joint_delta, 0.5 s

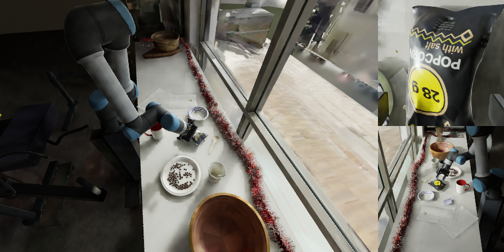R joints -234 -70 133 -149 -56 -6, 459 -174 87, 42 37 -83, -63 -53 -56, 85. Camera 319 -729 836, 15 62 -77, 97 -23 0

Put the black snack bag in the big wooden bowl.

R525554488448501509501
